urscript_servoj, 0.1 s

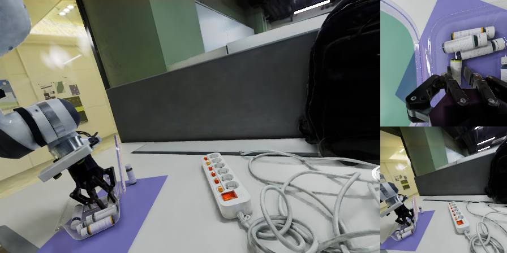R joints 14 31 17 -130 -49 140 25, 420 190 28, 5 -39 -92, -72 63 -31, 29. Camera 150 -324 323, 82 52 -23, 48 -85 -22
servoj([0.2380, 0.5411, 0.2964, -2.2713, -0.8580, 2.4492, 0.4366])
rq_move(164)

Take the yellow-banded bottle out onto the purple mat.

servoj([0.2419, 0.5470, 0.2942, -2.2676, -0.8603, 2.4511, 0.4409])
rq_move(255)
